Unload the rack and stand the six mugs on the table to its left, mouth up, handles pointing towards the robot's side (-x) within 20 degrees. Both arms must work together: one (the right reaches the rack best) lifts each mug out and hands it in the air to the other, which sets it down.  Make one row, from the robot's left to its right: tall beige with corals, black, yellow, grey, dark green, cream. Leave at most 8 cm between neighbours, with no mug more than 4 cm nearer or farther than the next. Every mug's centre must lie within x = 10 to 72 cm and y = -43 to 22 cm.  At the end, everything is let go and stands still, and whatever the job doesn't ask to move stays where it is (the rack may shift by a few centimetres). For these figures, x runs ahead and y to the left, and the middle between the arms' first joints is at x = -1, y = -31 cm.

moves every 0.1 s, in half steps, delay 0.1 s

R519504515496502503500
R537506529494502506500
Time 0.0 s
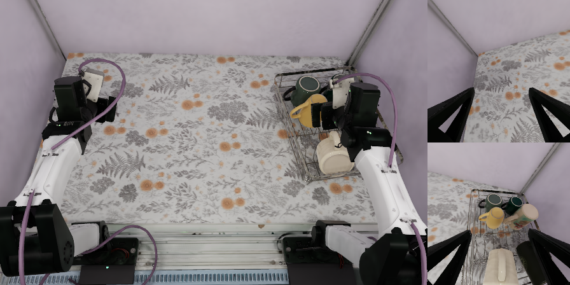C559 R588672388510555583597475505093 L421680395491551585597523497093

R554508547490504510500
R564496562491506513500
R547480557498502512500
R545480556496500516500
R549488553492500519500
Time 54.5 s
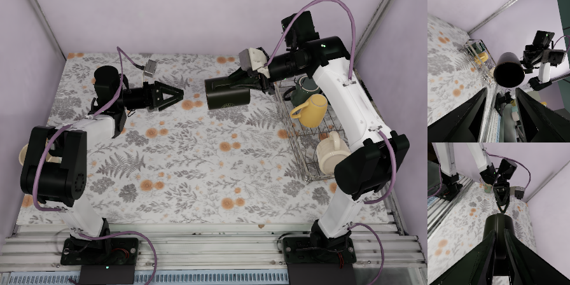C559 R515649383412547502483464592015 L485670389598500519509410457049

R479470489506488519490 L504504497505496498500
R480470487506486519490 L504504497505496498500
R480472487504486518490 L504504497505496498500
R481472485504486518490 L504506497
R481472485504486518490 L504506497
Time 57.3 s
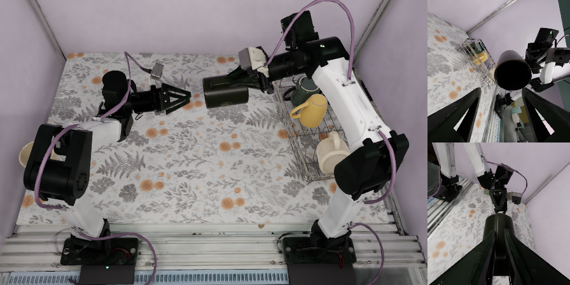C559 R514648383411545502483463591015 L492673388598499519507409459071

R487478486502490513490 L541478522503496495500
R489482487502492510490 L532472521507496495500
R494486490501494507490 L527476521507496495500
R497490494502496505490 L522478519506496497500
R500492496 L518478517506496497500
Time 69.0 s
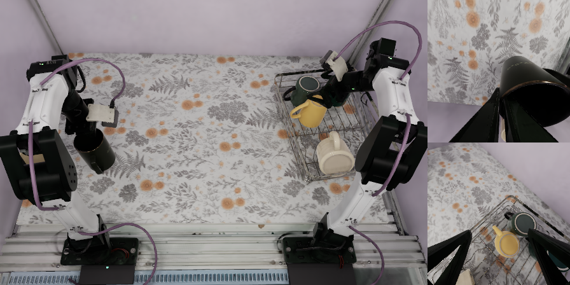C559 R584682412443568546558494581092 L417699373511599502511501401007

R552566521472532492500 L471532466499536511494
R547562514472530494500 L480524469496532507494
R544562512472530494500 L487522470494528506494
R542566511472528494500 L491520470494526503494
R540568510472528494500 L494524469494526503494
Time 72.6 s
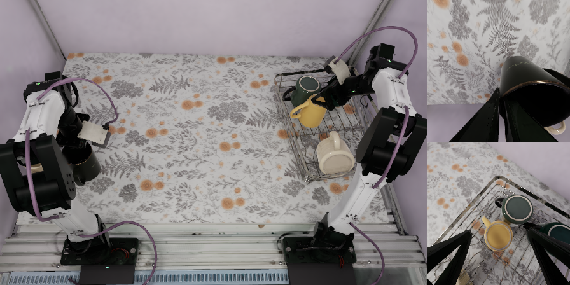C559 R591692415452575545568500573092 L411707369502600503492503400007

R499506497
R499506497
R499506497
R499506497
R499518497 L500508500
R497530496 L500514500
R495548497 L500524500501504498494
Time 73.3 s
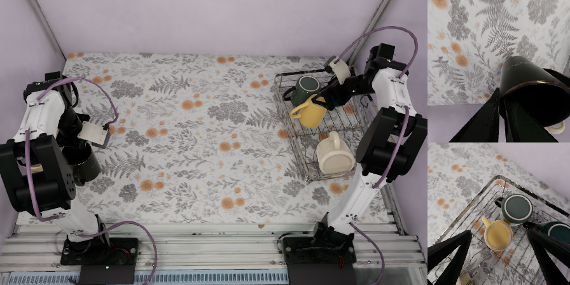C559 R591693415452576544569501573092 L411708368502600502491502400007

R496558500 L499530502
R497548505 L499526506503506499494
R500540509 L497522510504504500494
R500534509 L498520512504504500494
R500534509 L499520511
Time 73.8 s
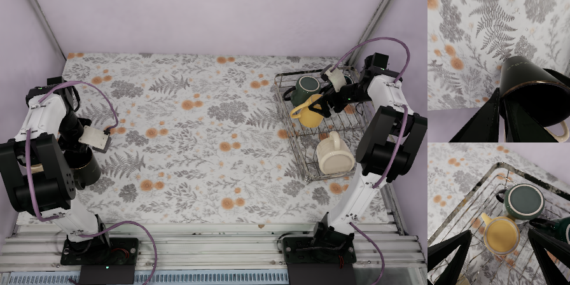C559 R591701414452576543569503572092 L411711367502600502489502401007

R501532507 L500520509
R500528509 L500518509503502499494
R499526506 L501518507
R497526505 L501520507
R498528504 L501520507503502499494
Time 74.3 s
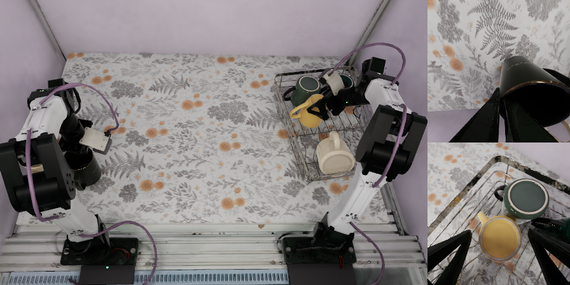C559 R591704414452576544569502572092 L411713367502600502488502401007

R498524504 L500518509
R500518504 L500514509
R498514504 L500510509
R498510504 L500510509
R497510501 L501510507
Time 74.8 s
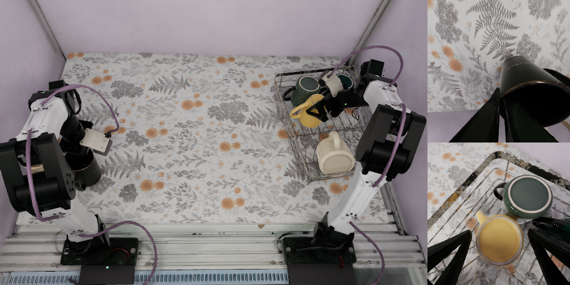C559 R592706414452576544569502572092 L411714367502600503487503401007

R499510502 L501510507
R499512502 L501510507
R497512501 L501510507
R497510501 L501510507
R497512501 L500510504
R497512501 L501508503
R497510501 L502508501
R497512501 L502506501
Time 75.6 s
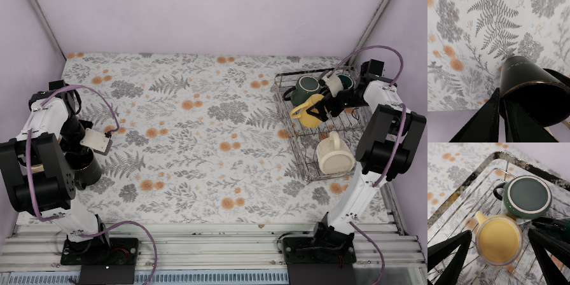C559 R592706415452576544569502572092 L410714368501600504487504401007

R497512501 L502506501
R497512501 L502506501
R497512501 L502506501
R497512501 L502506501
R497510501 L502506501
R498508499 L502506501
L502506501
L502506501
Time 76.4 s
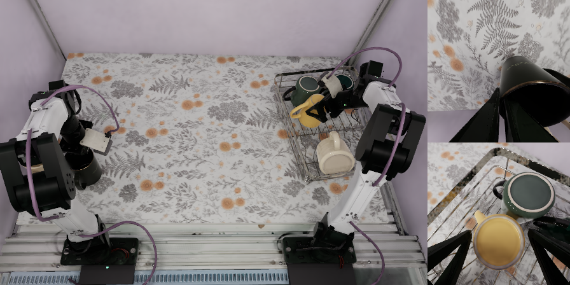C559 R592707414452576544570502572092 L410714368502600504487504401007

L502506501
L502506501
R499498502500498500460 L503506499497500496540
R497498501500498500460 L503506499496500498540
R499498502500498500460 L503506499498500499536
R499498502501498498460 L502496501501500498505
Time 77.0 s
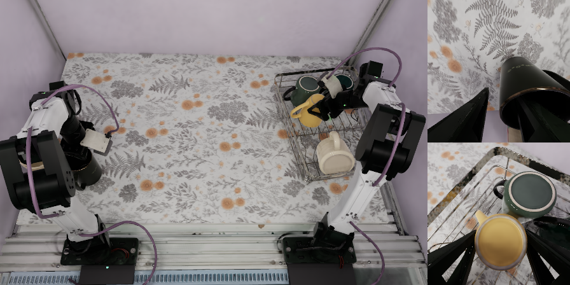C559 R591708414452576544570503572070 L411716368503600502487502401047

R499498502501498498460 L501492503
R499498502501498498460 L501492503
L501492503
L501492503
L502472501
L500452500
L498422499
L499402497
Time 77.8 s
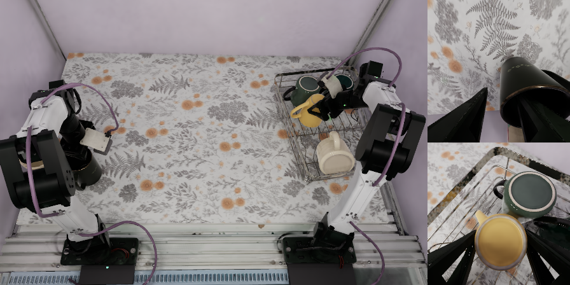C559 R591708414452576544570502572070 L410712369503600502487502401049

L501416489
L517418484494492494500
L533420481483484489500
R499484502 L553424490482472483500
R499472502 L570440492480462478500
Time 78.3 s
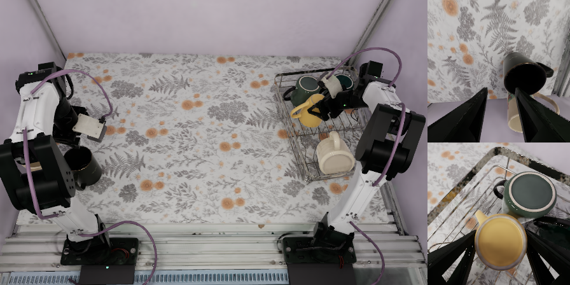C559 R591708414452576544569502572070 L411696371505600503491503400049

R499452502 L586464487482454474500
R499434502 L589470486486446475500
R494412503505500507490 L584468495493442476500
R488396505506500510490 L580464502495440475500
R476386498503502520490 L574462506496440473500
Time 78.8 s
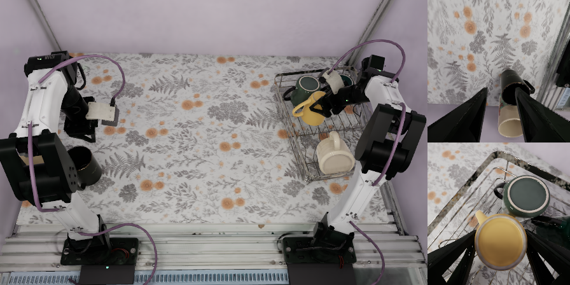C559 R592702414454579541570503572070 L425693371518598498517495402049

R464376492499502527490 L571460506496440473500
R462398491498502529490 L554466504498454478500
R445400484496504537490 L554464504496456478500
R431404481493504544490 L556462505495454475500
R439418483494504540490 L548464503497464480500
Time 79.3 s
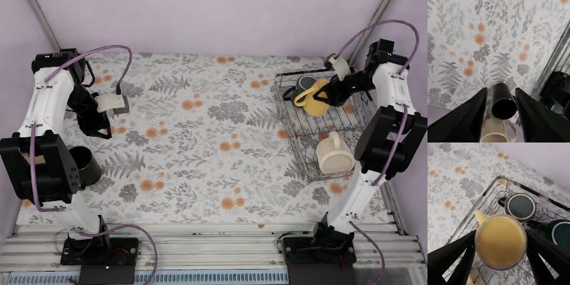C559 R589689414449577538571512570070 L433690372529596501543488410049

R431408486497504544490 L553464503493462476500
R427410484495506547490 L554464504492460473500
R417408481492508553490 L560462507487456468500
R410402481493508555490 L562464506485454465500
R407400480497508557490 L564464507481454463500
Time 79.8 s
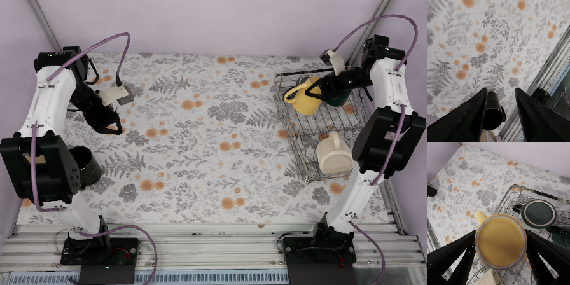C559 R579683412438571533570531565070 L440687373541591504559476423049

R409396476497508557490 L564466507478456461500
R410398472498508558490 L563468509474458459500
R410398472498508558490 L561470510473460458500
R412402473498508558490 L559472509468462458500
R413404476500508559490 L559470509468462458500
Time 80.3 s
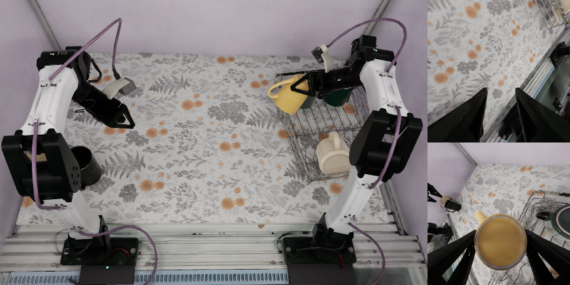C559 R566678409425559531565552556070 L448685375558581504569454444049

R415406477500508559490 L557470508466464457500
R417406478502506560490 L555468507465466456500
R417404478502506560490 L554470506464468458500
R418404479504504561490 L552472505459470458500
R419404477505504559490 L551474502459470458500
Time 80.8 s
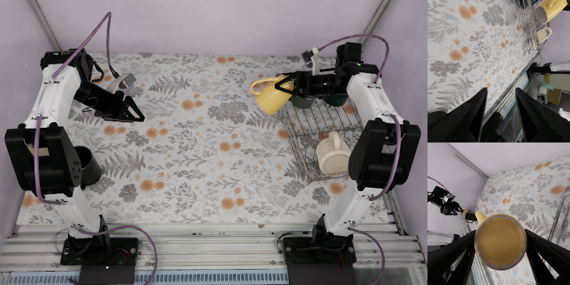C559 R552676405416544533555572543070 L455682376573568503565431469049

R422400481505502559490 L551474502456470459500
R425400480507500556490 L552474501460470456500
R427398479509498555490 L554476504465470454500
R427402475510498553490 L556476505470468450500
R427402472510498553490 L556468510478468447500
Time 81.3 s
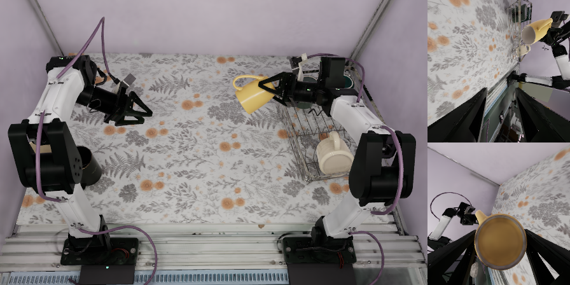C559 R539675403411526537538587531070 L462682376586552503552414500049

R425400471511498551490 L557454512485468447500
R425398471514502550490 L555444516490470447500
R424398473514506550490 L551444518493474449500
R426404474512510550490 L546446520494478452500
R428410477511510547490 L541446522498484458500
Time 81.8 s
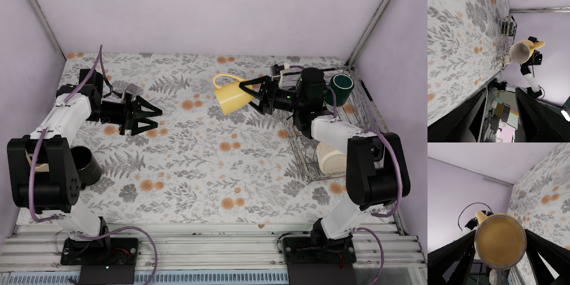C559 R522672397407507536516596522070 L470682376594531517527406521049

R440418484511512542490 L536444522502488462500
R461432493512512536490 L529444518504494471500
R475442496511512531490 L526444511505496473500
R483442498513512527490 L523446508508496477500
R485442494515510524490 L525452500507498479500
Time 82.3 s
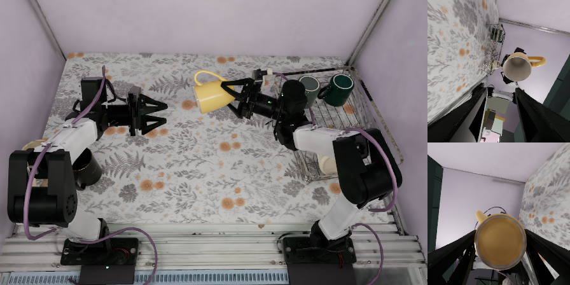C559 R511669395408496538503598518070 L474679380595517525509405529049

R487444491515508522490 L524456497508500481500
R497446494516508520490 L517454498511500488500
R501448494517508518490 L517460498511498488500
R501450494517506518490 L520468497508498486500
R496450491517506518490 L522474496504496484500
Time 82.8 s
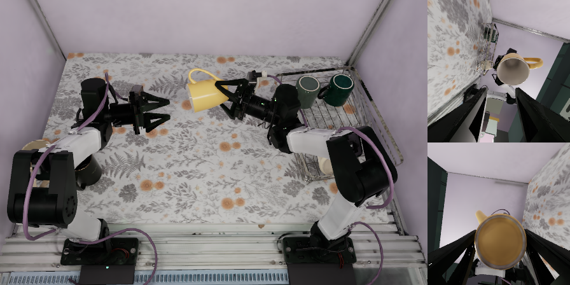C559 R507669395409493541500599517070 L476676381596509526501405530049

R492450489517504518490 L524474502502494483500
R495450488516504517490 L520476506503492486500
R503446490517504516490 L515478506506494489500
R510446494518506517490 L509478505508494493500
R512446495519506515490 L505482503507496495500
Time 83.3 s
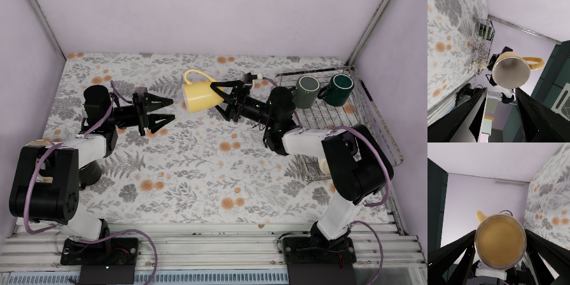C559 R504670394409492541498599515070 L479675381596503527494405532049

R512446495519504515490 L506488501506496497500
R511446492518504514490 L506492501
R511448492518502514490 L507494499
R511448492518502514490 L507494499
R511446492518502514490 L506494501
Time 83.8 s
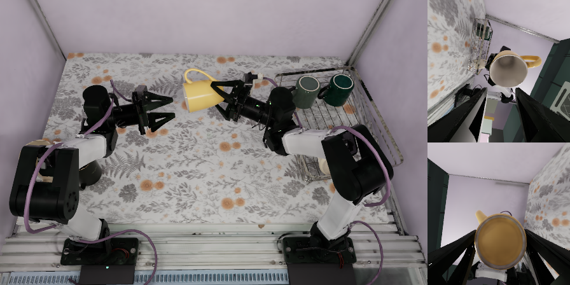C559 R505669394410491542498599516070 L479674381596502527493405531049

R511446492519502515490 L507494499
R511448492520502513490 L507494499
R511446492520502513490 L506494501
R511446492520502513490 L507494499
R512446490518502514490 L507494499
R511446492518502514490 L507494499
R511446492518502512490 L507494499
R512446490520502513490 L507494499
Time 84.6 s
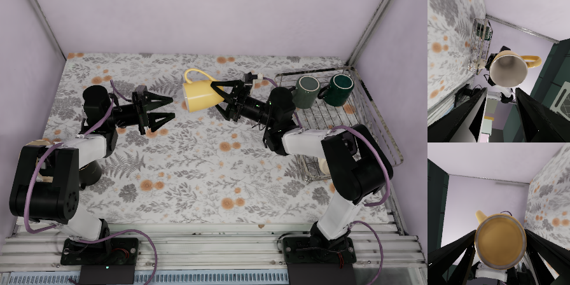C559 R505669394410491542498599515070 L479674381596502528493405531049

R511446492520502513490 L504494500
R511446492518502514490 L502494501
R512446490518502514490 L499494502
R511446492518502512490
R511446492520502513490
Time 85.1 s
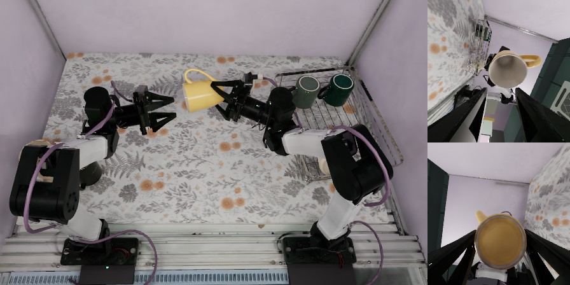C559 R505669394410491542498599515070 L480673381596501529492405529049

R512446490520502513490
R512446490518502512490
R512446490518502512490
R511446492520502513490
R511446492518502512490
R512446490518502512490
R511446492518502514490
R511446492520502513490
R511446492518502512490
R512446490520502513490
R512446490518502512490
R511446492518502512490
R511446492520502513490
R511446492518502512490
R511446492518502512490
R511446492518502512490
R511446492518502512490
R512446490518502512490
R511446492518502512490
R511450492518502512490
R511452492517502511490
R511454492517502511490
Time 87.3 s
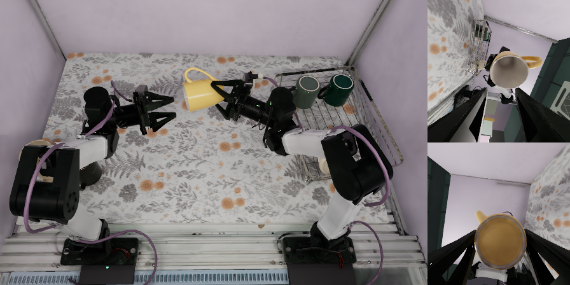C559 R505668394410489542496598517070 L480673381596501529492405529049

R511458492515502510490
R511458492515502510490
R511460492513502509490
R510460494513502509490
R510462494513502509490
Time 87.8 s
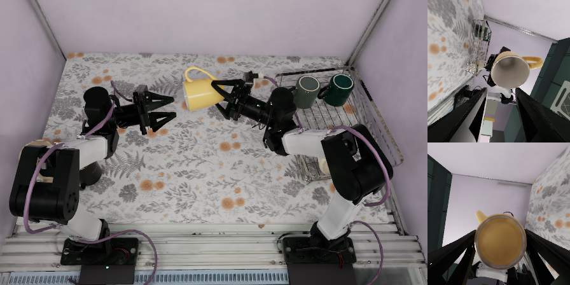C559 R505668394410489541496598518070 L480673381596501529492405529049

R510460494513502509490
R510460494513502509490
R510462494513502509490 L518500505500500500523
R510462494513502509490 L533500511500498500523
R510460494513502509490 L551500516502498501515
R510462494513502509490 L554500522
R510462494513502509490 L547502530
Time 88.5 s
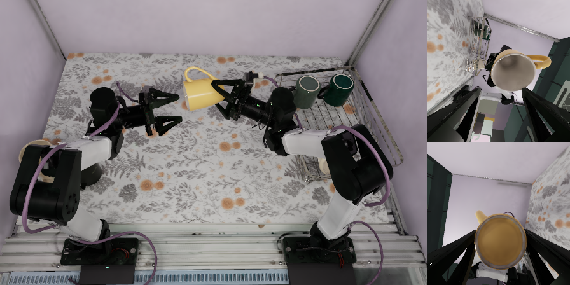C559 R505668394410489541496598518070 L486673380596501528492405529071

R510462494513502509490 L538504534502494501500
R510462494513502509490 L532504533502494501500
R510462494513502509490 L528502529504494500500
R510464494512502507490 L525500525504496500500
R507468495511502506490 L520498522504496500500
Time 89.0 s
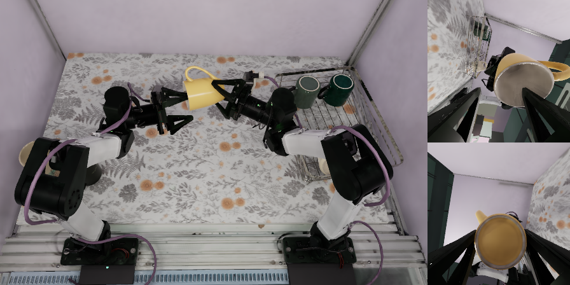C559 R505666393410486541494598520070 L492675382595501530492405530071

R506474497509502505490 L520498522
R505478496507502504490 L520496522506498501500
R506478497507502504490 L522498523
R506482497505502503490 L518498521
R505482498 L513498518
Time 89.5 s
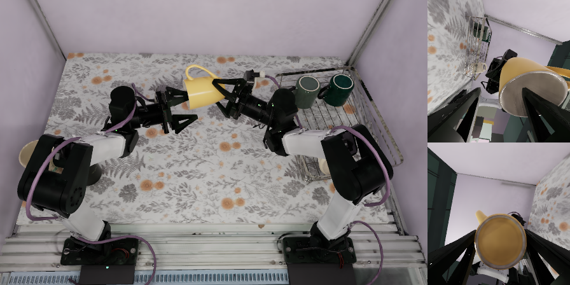C559 R505665393410484541493597522070 L495675384595502531492405530071

R505482498 L509498516
R505482498 L508496515
R505482498 L507496513506500501500
R505482498 L507498513
R505482498 L507498513
R505482498 L507498513
R505482498 L507498513
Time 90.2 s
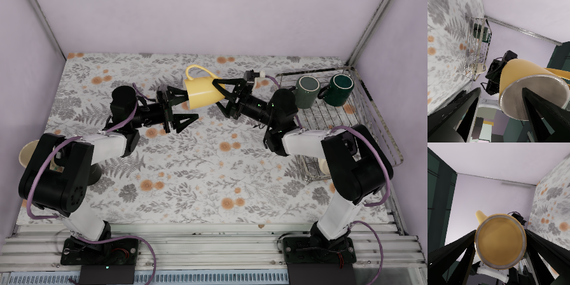C559 R505665393410484541493597522070 L495675384595502531492405530071

R504486497 L507498513
R501492498 L508498511
L506498506
L504498502
hold
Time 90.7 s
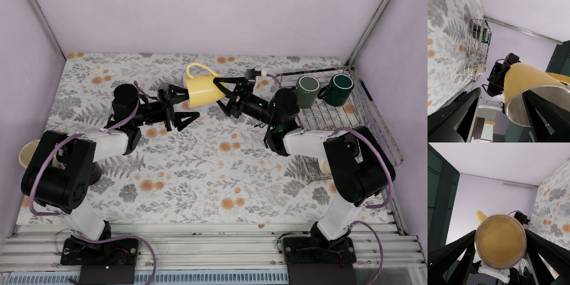C559 R505663393410483541492597524070 L496675385595502531492404528071

hold
hold
L499492502501500498460
L499486502501500498460
L499484502501500498460
L499488502500500500467
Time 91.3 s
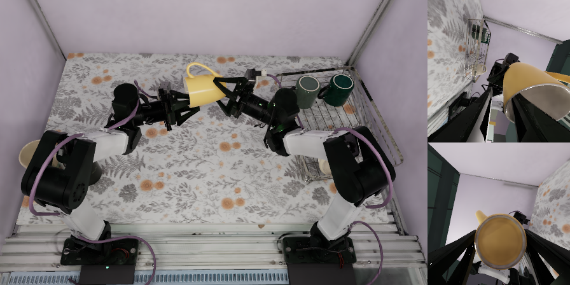C559 R506663393411483541492597524070 L496674386595501531492404527027

L498492499498500499473
R500502500 L499498497496502500491
R500502500 L499496497492500498492
L498496499490500497492
L498496499488500498492
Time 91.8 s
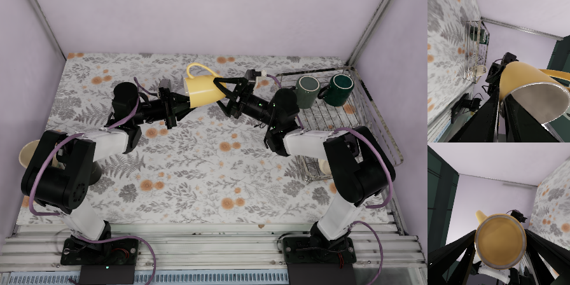C559 R506663393411483542492597523070 L496674386595501531494403522008

L498496499488500498493
L498496499488500498493
L498494499487500495493
L496494498487500495493
L496494498487500495493
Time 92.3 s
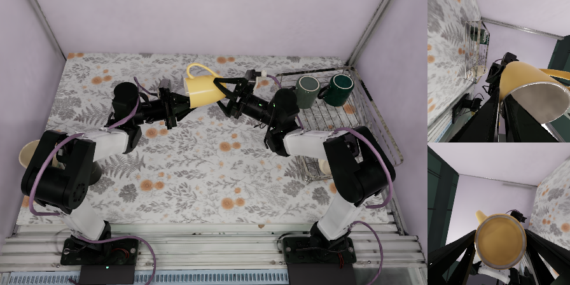C559 R506664393411483542492597522070 L496674386595501531494403522007

L496494498487500495493
L498494499487500495493
L498494499487500495493
L498494499487500495493
L496494498487500495493
L496494498487500495493
L498494499487500495493
L498494499487500495493
L498494499487500495493
L498494499487500495493
L496494498487500495493
L496494498487500495493
L498494499487500495493
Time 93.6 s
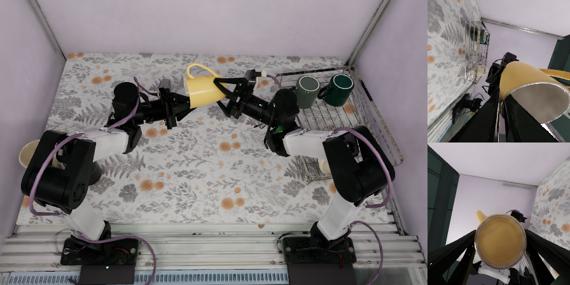C559 R506664393411483542492597523070 L496674386595501531494403521007

L499494497487502495493
L498494499487500495493
L496494498487500495493
L498494499487500495493
L499494497487502495493
L499494497487502495493
L498494499487500495493
L498494499487500495493
L498494499487500495493
R500500500500500500524 L498494499487500495493
R500500500500500500524 L498494499487500495493
R500500500500500500523 L496494498487500495493
R497522505488500496500 L499492497
R496528507485500494500 L498494499506500501494
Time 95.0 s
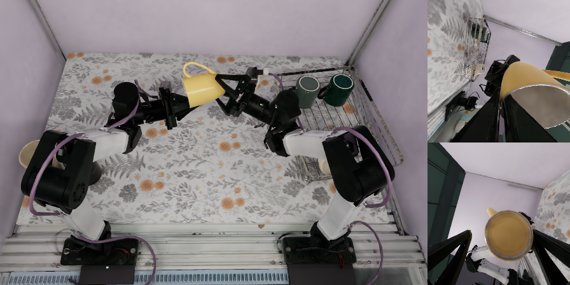C559 R506660392411477540490595530093 L496674386595501531491406531006

R496526507485500494500 L498494499510500503494
R497526505485500494500 L496494498512500504494
R499526506483500493500 L498494499512500504494
R498526508482500495500 L498494499512500504494
R512530507483500493500 L480498491515504510494
R528534503483500493500 L462502486519508515494
R547540509482504488500 L454508480526516528494
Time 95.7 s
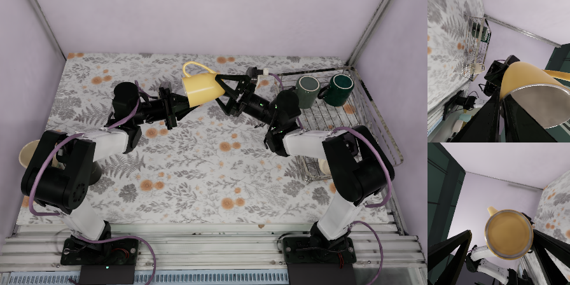C559 R506661392411478539490595531093 L495674385595503530492406533006

R561542517477508483500 L448510479536522535494
R569544523473512474500 L456504476541528538494
R568552525468512467500 L465498468545534538494
R565570528460512460500 L472500460545540535494
R560586532453514457500 L471506453541542533494
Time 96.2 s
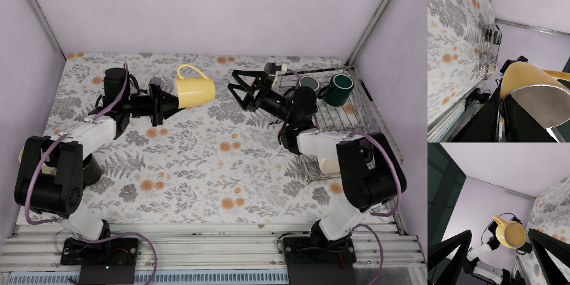C559 R520659396414483548501594534093 L487677387595521523516404523006

R555588532451514456500 L468510449538546531494
R555580529453516457500 L468518449533550531494
R554576522453516457500 L467526448531552530494
R553576519452516458500 L464528444529554531494
R555576516452518458500 L462524443531556530494
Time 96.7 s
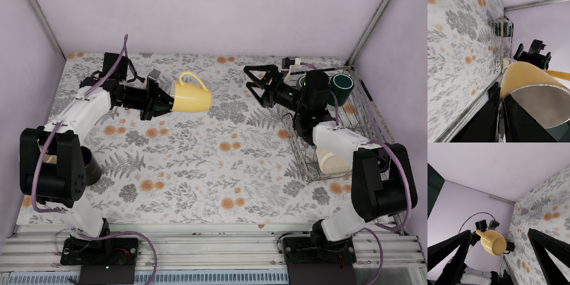C559 R530664404418506557525594525093 L481680384591540509540408503006

R558578515452520458500 L461518445530556529494
R559576509452522458500 L462516443527558526494
R560576507454524459500 L464512444524556522494
R560576503454524459500 L467508448528552520494
R561578501454524459500 L469506452533548515494
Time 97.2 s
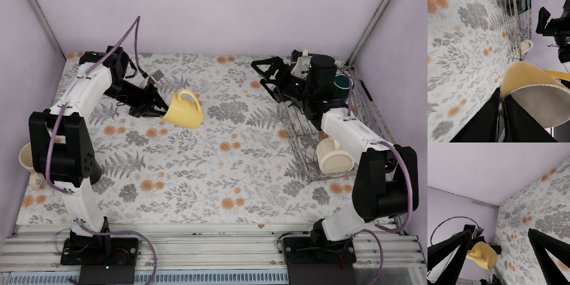C559 R539667411430527566546588513093 L474684381579560493557422474006

R561580501452524458500 L471504457535546512494
R563584502450524457500 L472502463537546511494
R564592500449526459500 L473498465537546511494
R565596494447526458500 L472494467539546512494
R566594490449526459500 L473492465539548512494
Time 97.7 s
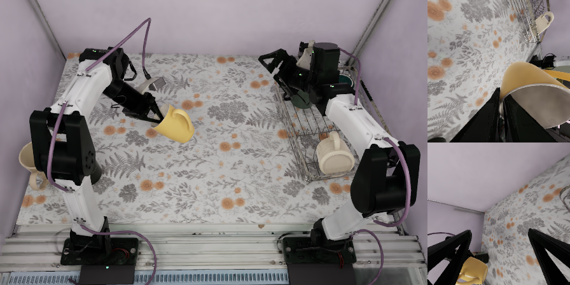C559 R547669417446544572564577501093 L469690379568573490559438448006

R566586490449526459500 L472488463536550513494
R567584488451526460500 L472488460535552514494
R570582488451526460500 L471490457533554515494
R570584483451528460500 L470494454528556515494
R573582482452528458500 L469498452526558516494
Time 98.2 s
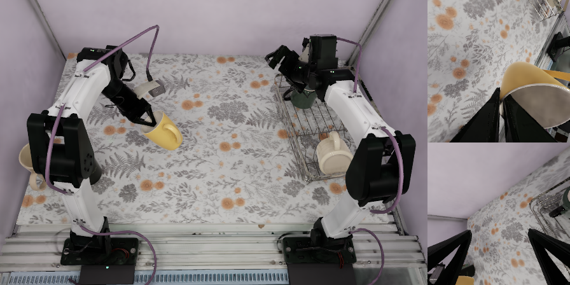C559 R555673424466559573577562486093 L462692379554584493552460424006

R574580481452528458500 L468504449520560518494
R575578479452528458500 L468508445517560518494
R575576479452528458500 L468512442512562520494
R579576476452528458500 L467516439507564520494
R581576475452528458500 L465516443505566521494
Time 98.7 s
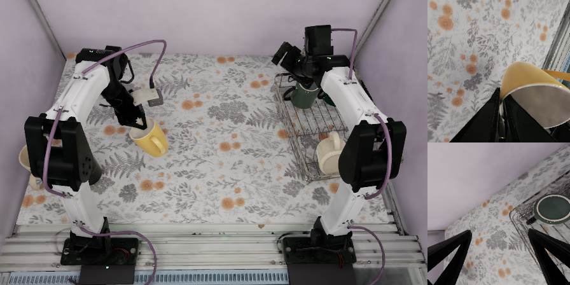C559 R564678430489569571585544470093 L455695378538592493534479408006

R584576475452528458500 L462520439500566521494
R590576476453528457500 L460522440502566522494
R593574475455528458500 L458524439503566520494
R595574476454528459500 L459524442510564519494
R592570472456526463500 L463520451516560517494
